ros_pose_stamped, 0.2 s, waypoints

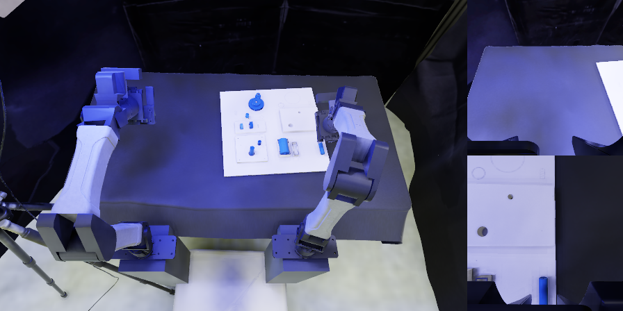R 353 -354 55, 41 -2 -91, 5 -100 5, 34. L 340 247 227, 74 0 -67, -2 -100 -2, 73. Camera -162 -27 917, 47 0 -88, -1 -100 0
right_pose: {position: {x: 0.3529, y: -0.3535, z: 0.0548}, orientation: {x: 0.977, y: 0.029, z: 0.212, w: 0.018}}
right_gripper: {position: 0.0344}
left_pose: {position: {x: 0.3396, y: 0.2474, z: 0.2268}, orientation: {x: -0.914, y: 0.012, z: -0.405, w: 0.003}}
left_gripper: {position: 0.0735}

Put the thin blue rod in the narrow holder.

right_pose: {position: {x: 0.3512, y: -0.3557, z: 0.0539}, orientation: {x: 0.977, y: 0.034, z: 0.208, w: 0.013}}
right_gripper: {position: 0.0342}
left_pose: {position: {x: 0.3395, y: 0.2473, z: 0.2266}, orientation: {x: -0.915, y: 0.013, z: -0.404, w: 0.003}}
